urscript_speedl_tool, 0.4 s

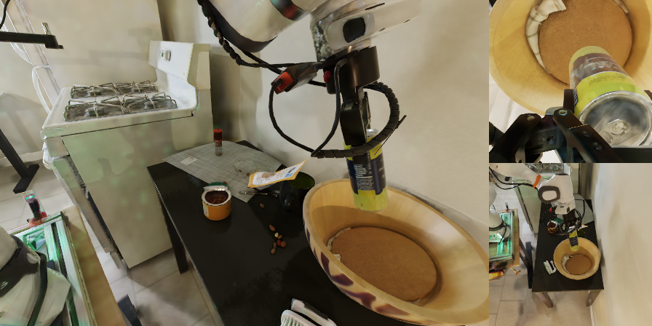R 217 157 297, 35 90 -24, 55 1 84, 58. Camera 447, 2 53 85, 100 -4 0

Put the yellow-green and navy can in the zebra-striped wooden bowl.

speedl(in_tool([0.062, 0.007, 0.096, 0.01, 0.00, 0.02]), a=5)
rq_move(205)
